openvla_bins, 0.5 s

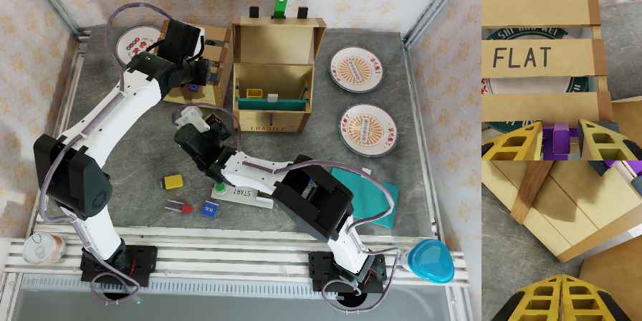R -87 -120 847, -5 -69 72, 76 -49 -42, 0. L -118 -247 784, 14 -34 93, 98 17 -8, 30. Camera 844, -1 -32 -95

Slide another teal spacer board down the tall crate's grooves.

161 149 117 103 123 153 36 120 133 85 142 133 132 83
